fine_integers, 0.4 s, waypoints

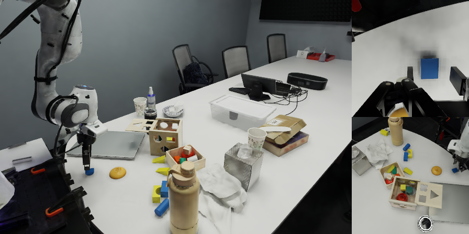R 310 174 55, -14 6 -99, 38 92 0, 55. Camera 126 -650 646, 57 69 -44, 77 -64 -1
30957,17402,5538,-5865,-29321,-459,5538

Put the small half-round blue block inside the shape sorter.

31127,17623,1612,-5698,-29463,-370,5512
